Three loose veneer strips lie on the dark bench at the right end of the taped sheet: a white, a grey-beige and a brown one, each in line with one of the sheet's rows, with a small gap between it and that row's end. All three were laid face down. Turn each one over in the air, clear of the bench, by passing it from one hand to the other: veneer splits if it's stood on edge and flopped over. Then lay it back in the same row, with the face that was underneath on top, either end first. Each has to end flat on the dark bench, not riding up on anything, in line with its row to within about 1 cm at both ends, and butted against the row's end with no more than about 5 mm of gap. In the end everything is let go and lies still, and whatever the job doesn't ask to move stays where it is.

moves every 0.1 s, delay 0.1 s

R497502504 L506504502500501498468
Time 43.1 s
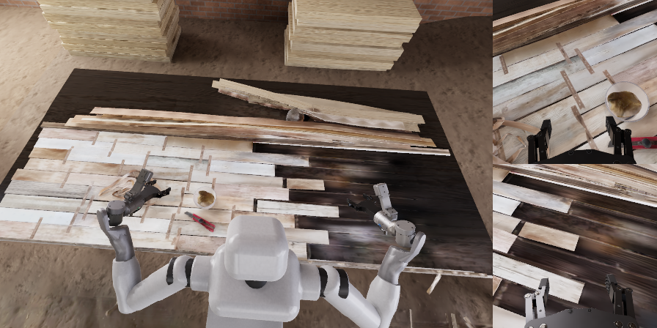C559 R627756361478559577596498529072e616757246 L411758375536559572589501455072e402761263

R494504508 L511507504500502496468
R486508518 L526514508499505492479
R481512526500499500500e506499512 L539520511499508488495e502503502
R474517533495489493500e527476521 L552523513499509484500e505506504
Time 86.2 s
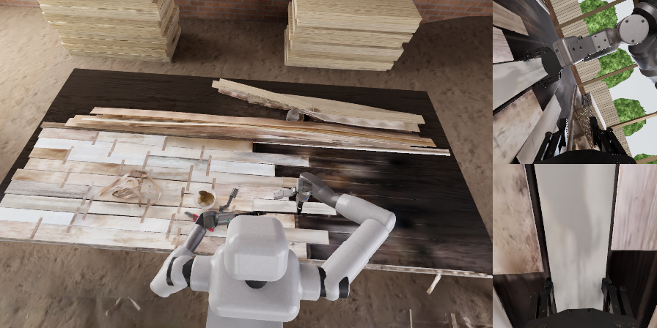C559 R575816371505600499507500600059e620714319 L529787354599500514504405469030e424779276

R500500500500500501514
R501500500500500500511
hold
hold
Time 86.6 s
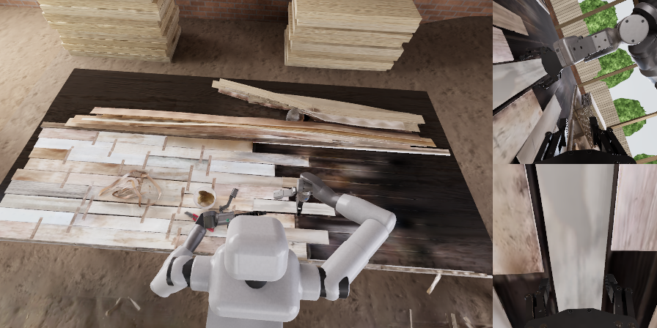C559 R575816371505600500507500600072e620714319 L529787354599500514504405469030e424779276

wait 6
R501495498
R501489497
R505482486
R508478475
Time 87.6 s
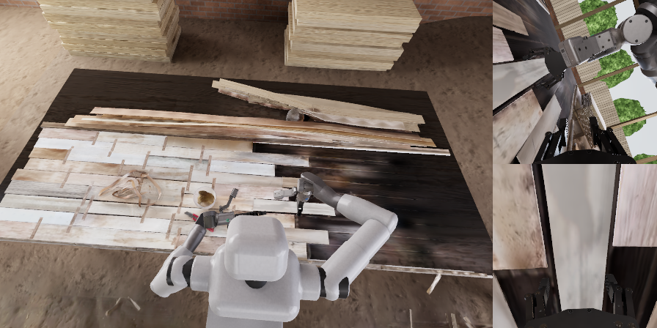C559 R575812368505600499506500600072e623712315 L529787354599500514504405469030e424779276

R512482461501500502500
R514487453
R516495448500501502500
R515499449500501503500
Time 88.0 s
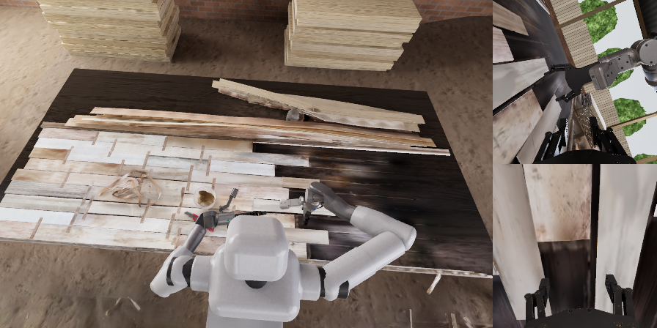C559 R581807350503600500506500600072e632709300 L529787354599500514504405469030e424779276

R513506454
R511510460500500502500
R506512474
R503512486
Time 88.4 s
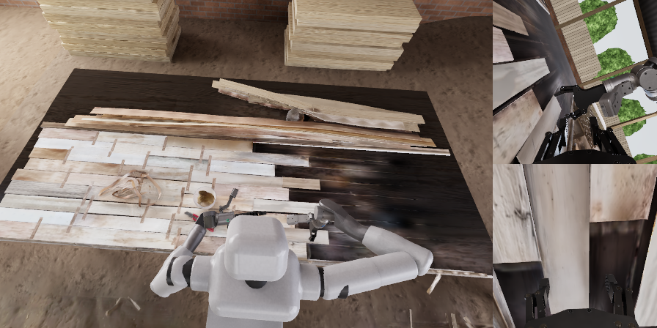C559 R586810335500600500507500600072e637710286 L529787354599500514504405469030e424779276

R501507495
R500503497
hold
hold
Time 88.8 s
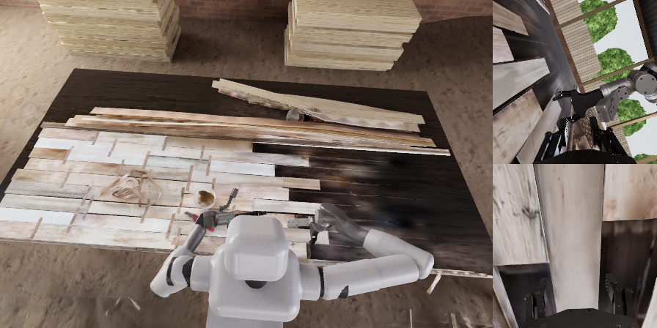C559 R586812334500600500507500600072e638710284 L529787354599500514504405469030e424779276

hold
R500502499
R500503498
R501504498
R501504498
R501504499500499500500
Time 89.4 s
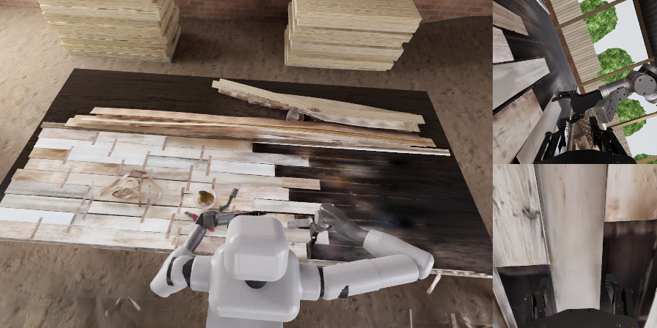C559 R586813334500600500507500600072e638711285 L529787354599500514504405469030e424779276

R500504499
R500504500
R500505500
R500503499
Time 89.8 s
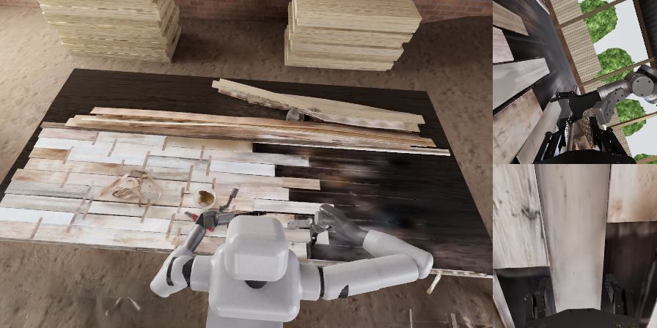C559 R586815334500600501506499600072e638711285 L529787354599500514504405469030e424779276

R500503499
R499504500
R499504500
R500502499
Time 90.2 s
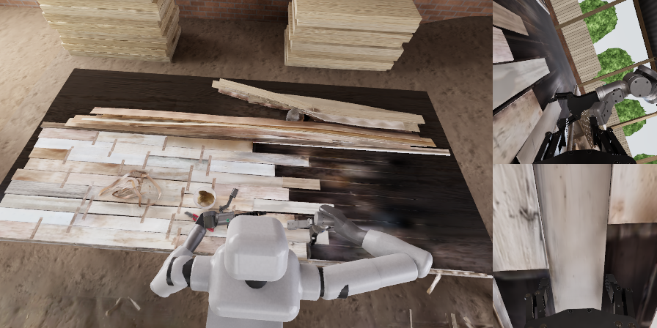C559 R586816334500600501506499600072e637711285 L529787354599500514504405469030e424779276

R500502499
R500501500500500500484
R500501500500500500484
R500500500500500500490
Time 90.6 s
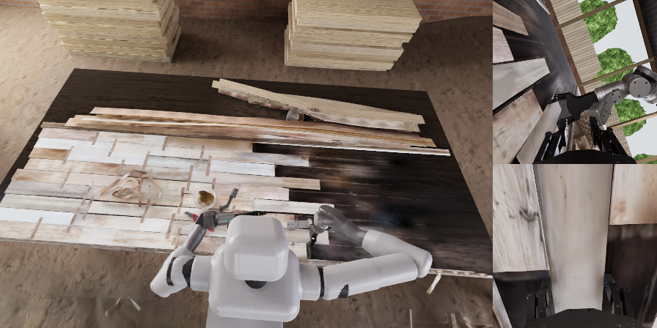C559 R586816333500600501506499600067e637711285 L529787354599500514504405469030e424779276

R500500500500500500490
R500501500500500500490
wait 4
R501495500
R502489500
R514481501
R526475503
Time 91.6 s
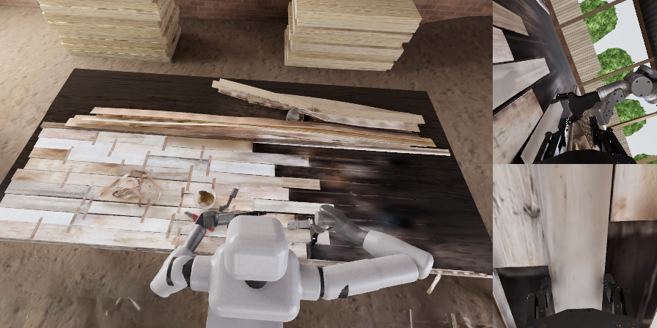C559 R588813333500600500505500600067e638711280 L529787354599500514504405469030e424778277

R540477507504499501490
R548481511507497501490 Le493497504
R552483516508498500490 Le493497505
R551483521509497500490
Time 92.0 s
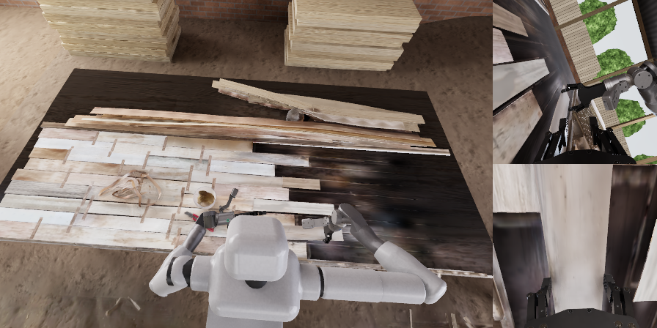C559 R606805336499600507500493600067e639711266 L529787354599500514504405469030e424778277

R545481529510496500490 L511500502
R540479535510496500490 L523500503
R528475543510496500490 L540499505
R520473547510496500490 L552499508
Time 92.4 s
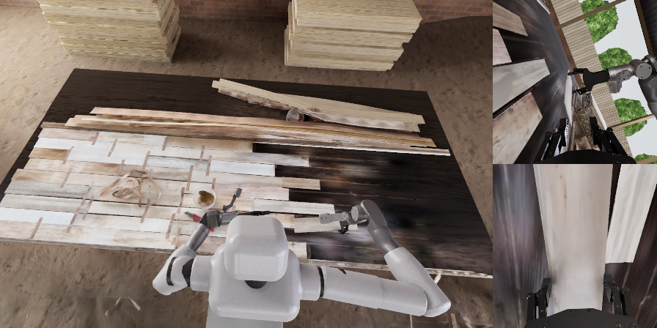C559 R620798347498598518494482598067e638711261 L536788355599500514505405469030e427780279

R507473545509495500490 L557497508
R502475540507496500490 L557497508
R498482528505497500490 L545498506
R498488518504498500490 L534498504
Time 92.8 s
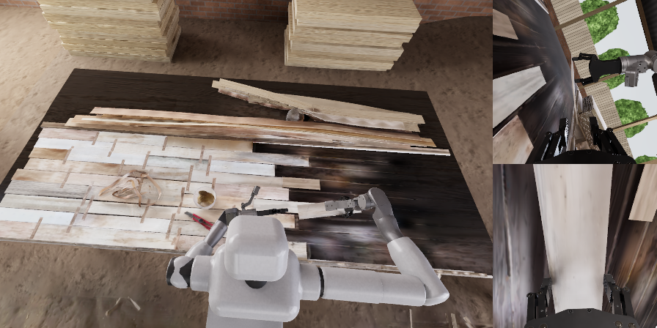C559 R623788364496596529487471595067e639710267 L559787358599500514504405469030e443784286

R499494508 L517501503
R500497504 L505500501
R500498502 L499502501
R500498501
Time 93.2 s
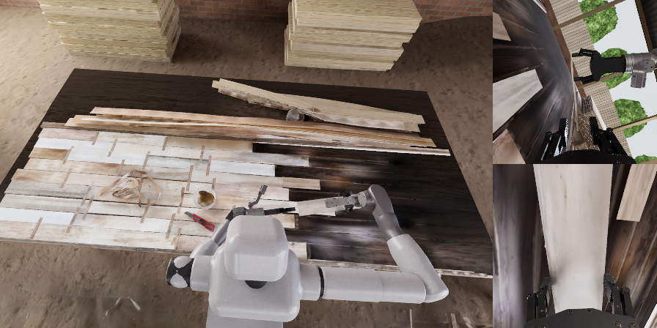C559 R623787366496595530486469594067e639710269 L564787358599500514504405469030e447784288

R500498501
R500498501
hold
hold
hold
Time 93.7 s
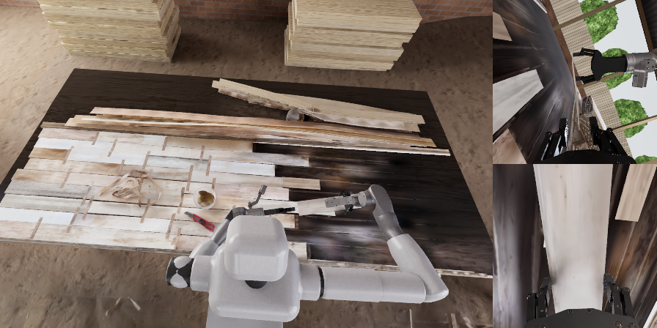C559 R623787366496595531486469594067e639710269 L564787359599500514504405469030e448784289

hold
L509500501
L518500502
L527499502
L530499503
L524499502e510497515
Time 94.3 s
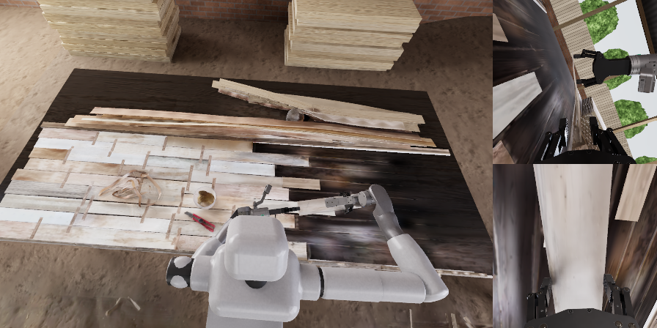C559 R623787366496595531486469594067e639710269 L571787359599500514504405469030e452784291

L515499501e501497514
L506502500500501501470
L502501500500501501470
L500500500500500501482
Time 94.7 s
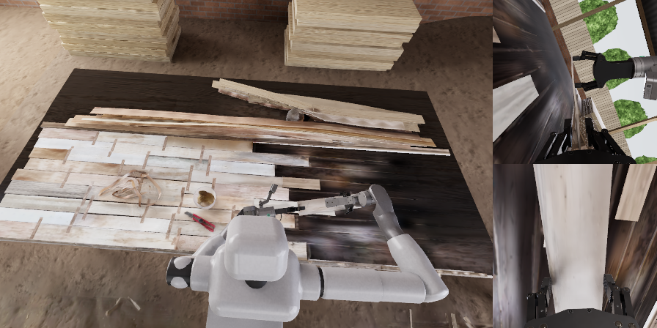C559 R623787366495595531486469594067e639710269 L577787360599500514504405469010e454783295

hold
hold
hold
hold
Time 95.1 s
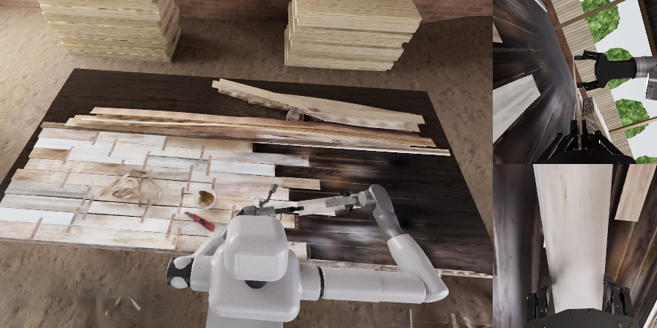C559 R623787366495595531486469594067e639710269 L576787360599501514505405470003e454783295

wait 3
R500501500500501500514
R500500500500501500506
hold
L500502501
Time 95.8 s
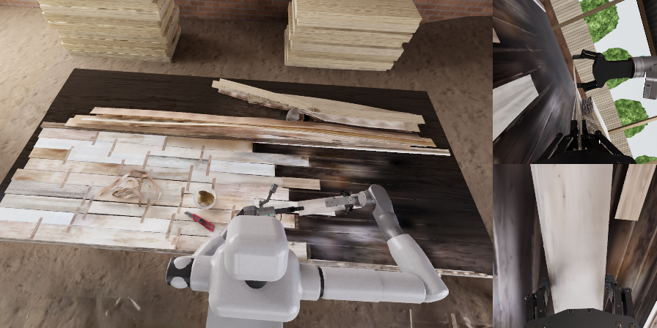C559 R623787366496595531487469594072e639710269 L577786360599500514504405469003e454783295

L500502501
hold
R500490497
R501480494
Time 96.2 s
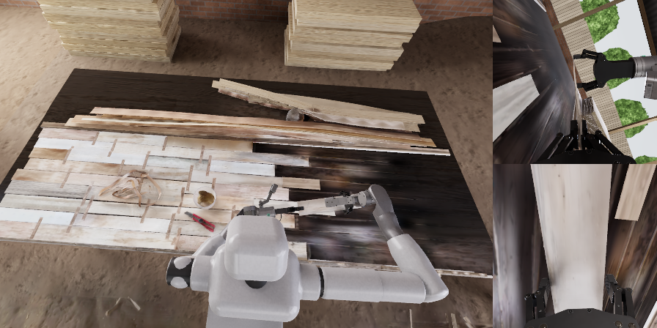C559 R623786366496595530487469594072e639710268 L576787360599500514504405469003e454783295

R501479496 L500501500508500501498
R500484497 L500500500516500502498e486496513
R499491499 L500501499527500505498e481494518
R499496501 L500501498537501506498
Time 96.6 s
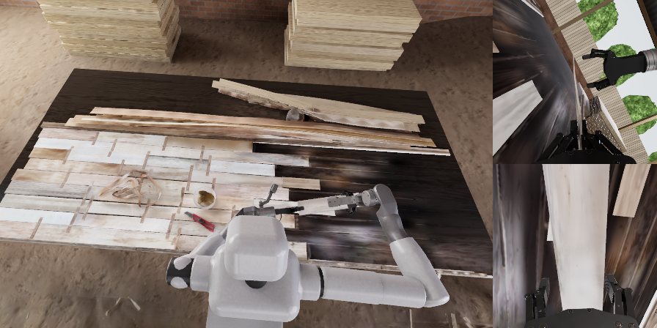C559 R624780364496595531487469594072e639710265 L576787361599500515508415448003e450782299

L500499497545502507498
L500501498551501508498
L500499497552501508498
L500500497552501508498e492494510
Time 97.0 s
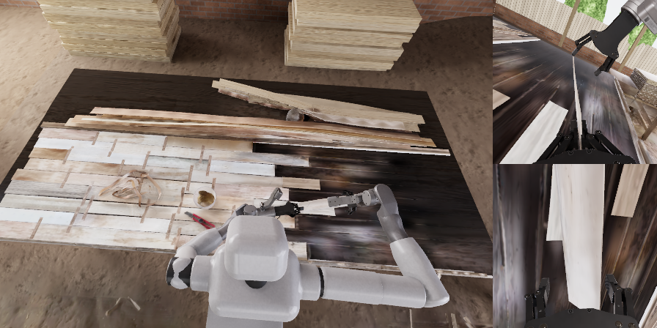C559 R623780364496595531487469594072e639710265 L577787360599500515514472405003e444779306

L500500498552501508498e494495508
L500501499551500508498
R501500500 L500501499552500508498
R501501500501500500500 L500501498552501508498
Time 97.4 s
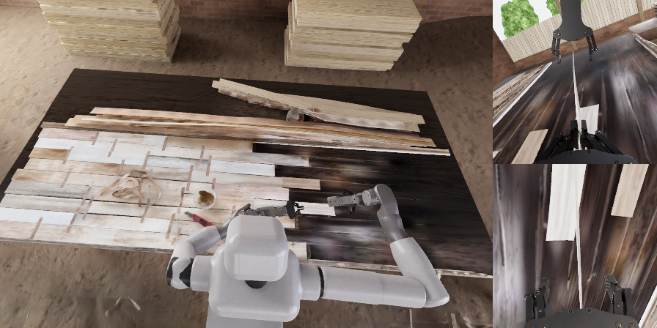C559 R623779364496595531487469594072e639710265 L577786360599500515513550415003e441776310

R504502501503500500500 L499501499552501508498
R506504501505500501500 L499501500552500508498e497496506
R508506499505500501500 L499501499550500508498e498497505
R509507498505500501500 L500500499548500507498
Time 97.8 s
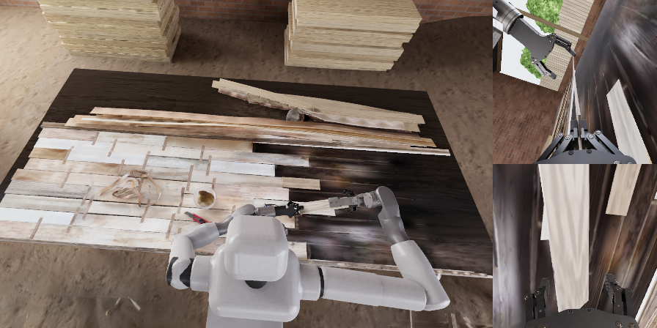C559 R625780365495593537487463592072e639711262 L577786360599500514504597476003e439773315

R508507499505500501500 L499500500541500506498
R508507499504501501500 L499501500532500505498
R505505499503501500500 L499502500521500504498
R504504498 L500501500514500503498
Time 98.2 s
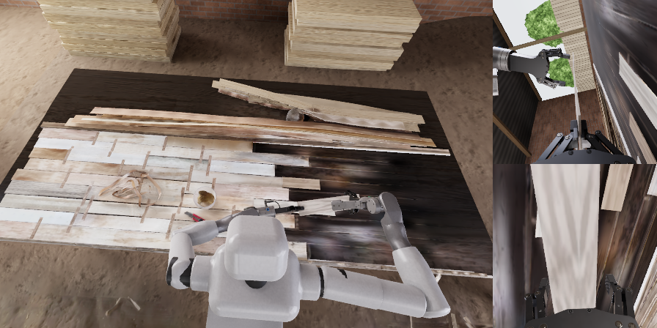C559 R628782366494590543488456589072e638712258 L577786360599500514497597525003e438771318

R502503498 L499501501507500501498
R502503498
R502502499
R501502499
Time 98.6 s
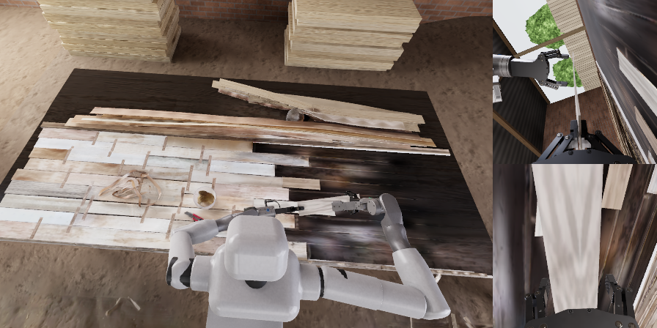C559 R628782365494590543488456589072e638712258 L577786360599500514496595530003e438771319

R501502499
R501502499
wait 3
R500504500
R500506500
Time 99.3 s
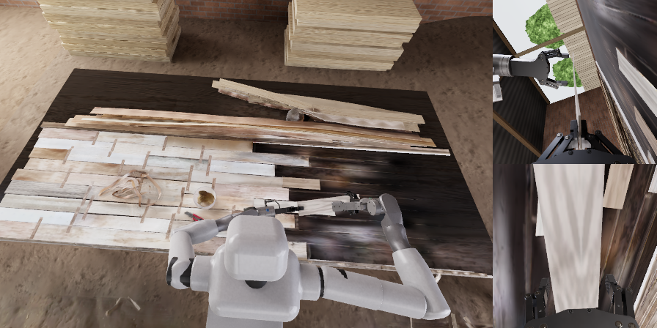C559 R628783365494590544488456589072e638712258 L576787360599500514496595530003e438771319

R500507500
R500507500
R500504500
R500504501
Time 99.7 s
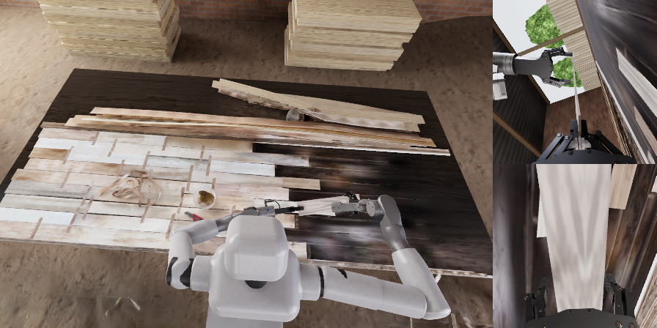C559 R628785365494590543488456589072e638712258 L576787360599500514496595530003e438771319

R499504502
R499505502
R499502503
R499500503
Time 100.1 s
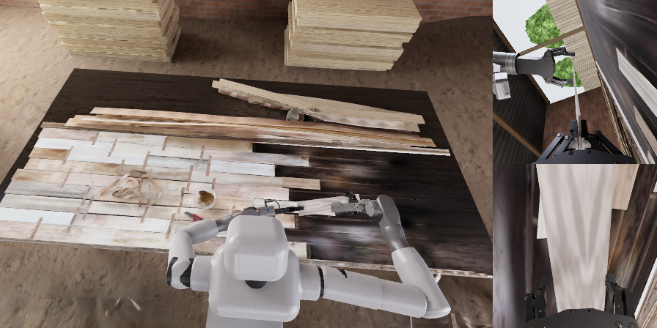C559 R628787366494590543488456589072e638712259 L576787360599500514496595530003e438771319

R499499504
R499499504
R499499504498500500500
R498499504496500500500
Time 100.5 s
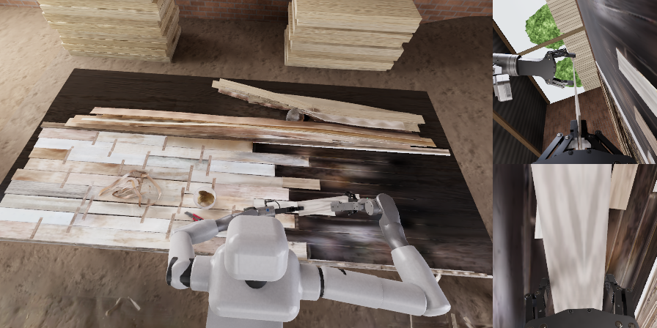C559 R628787367494591542488458590072e638711261 L576787360599500514496595530003e438771319

R498498505
R499498505497500499500
R499499505495500499500
R498499505495499499500
